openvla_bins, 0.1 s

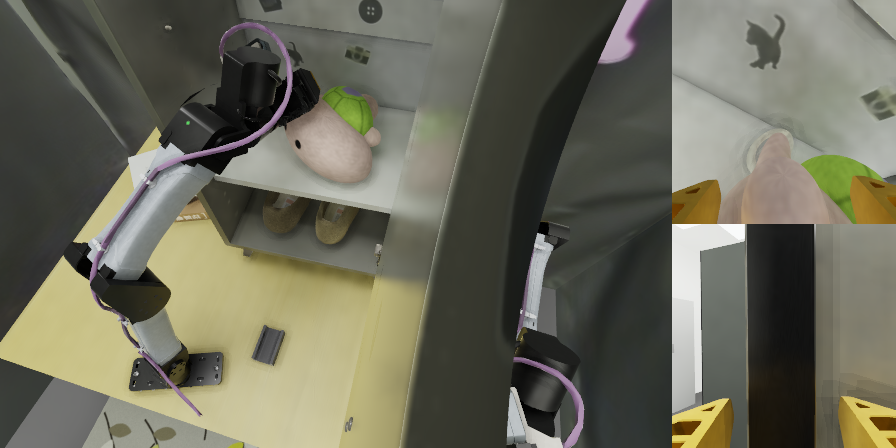R 56 205 349, -91 -12 -41, -10 -87 49, 49. L -80 -239 664, 28 -56 78, 84 -26 -48, 63. Camera 889, 0 -50 -86

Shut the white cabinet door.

128 128 128 128 128 128 136 128 128 128 128 128 128 173
